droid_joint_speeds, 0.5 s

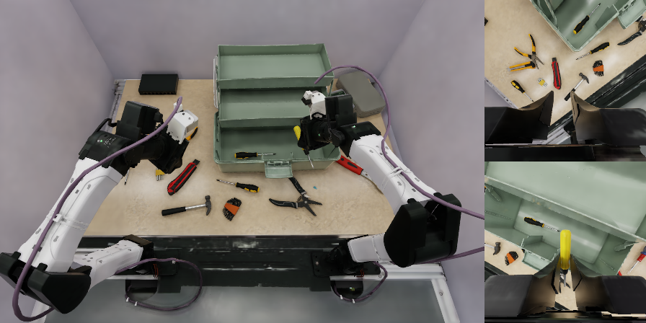R joints 14 82 65 -31 -13 -5, 349 -187 161, 56 38 -73, 43 -89 -14, 18. L joints -20 66 71 -58 10 18, 246 199 227, 48 -35 -81, -65 -76 -5, 38. Camera -109 12 864, 48 0 -88, 0 -100 0

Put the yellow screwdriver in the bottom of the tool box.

[-0.04, 0.14, -0.09, 0.35, -0.56, -1.04, 1.00, 0.00, 0.00, 0.00, 0.00, 0.00, 0.00, 0.58]
